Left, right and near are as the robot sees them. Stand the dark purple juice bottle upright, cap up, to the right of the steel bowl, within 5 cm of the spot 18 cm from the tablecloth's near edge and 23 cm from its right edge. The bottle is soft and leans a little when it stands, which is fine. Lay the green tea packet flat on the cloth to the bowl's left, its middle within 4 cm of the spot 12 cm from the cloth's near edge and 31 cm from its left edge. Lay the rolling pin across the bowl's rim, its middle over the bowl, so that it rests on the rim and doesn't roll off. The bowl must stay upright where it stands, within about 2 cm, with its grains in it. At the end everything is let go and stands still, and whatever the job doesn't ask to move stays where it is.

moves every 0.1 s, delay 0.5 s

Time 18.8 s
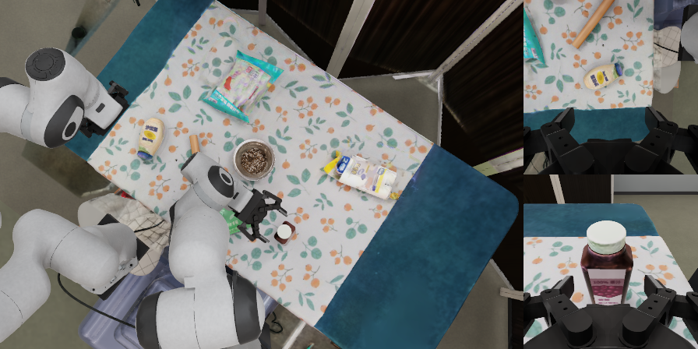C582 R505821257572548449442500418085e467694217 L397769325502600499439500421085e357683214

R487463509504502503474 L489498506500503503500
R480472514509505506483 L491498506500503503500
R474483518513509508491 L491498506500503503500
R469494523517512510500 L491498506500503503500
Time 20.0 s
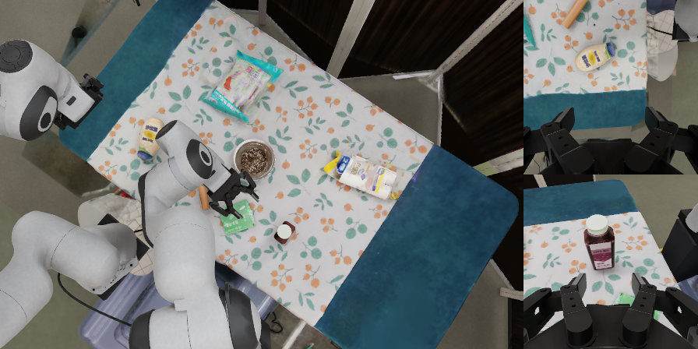C582 R482806272555567450430504429056e466690211 L381768329500600500437500422085e357684213

R465504530524517512500
R466504529523518512500
R467504526523518512500
R479502516517514508500
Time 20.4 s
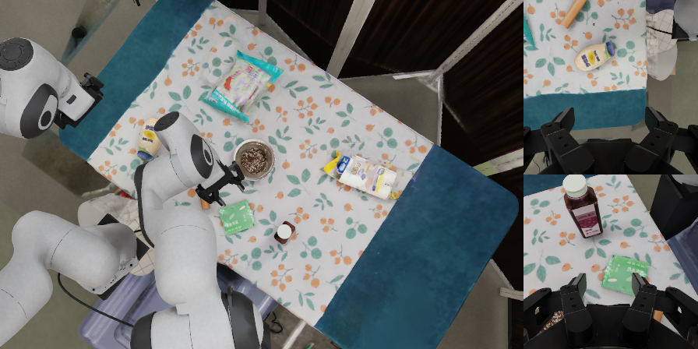C582 R472809279541580457421507439056e466689210 L381768330500600500436500423085e357683214

R481502513516513507500
R483501512515512507500
R482501512516512507500
R489499507512510505500
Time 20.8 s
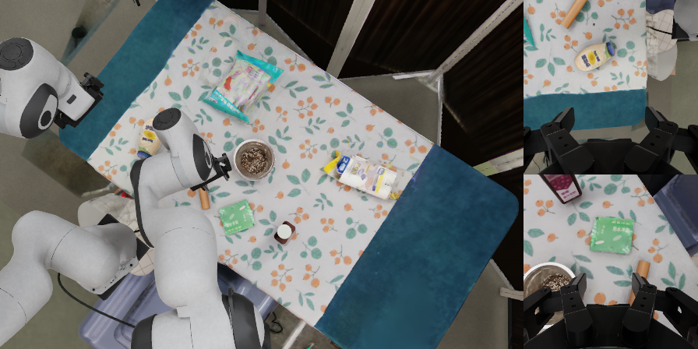C582 R458811291522593471411507455056e467689209 L381768330500600500436500423085e357683214

R491498505511509505500
R492497504510508504500
R493497505510508504500
R494497504509508504500
